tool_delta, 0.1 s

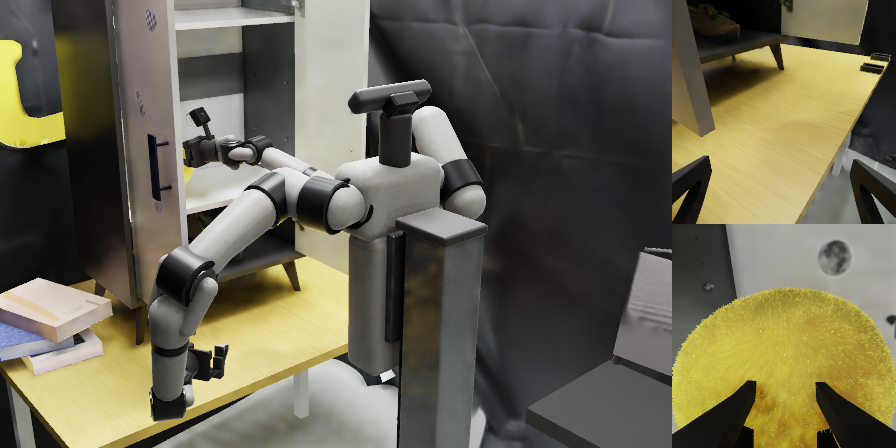R -411 520 1968, -91 13 39, 39 1 92, 31. L -278 821 1494, 28 8 96, 96 2 -29, 89. Base. Camera 968, 0 34 94, 100 0 0

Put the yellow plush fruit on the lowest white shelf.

R506500500500501500469 L500500500500500500501 B500500500
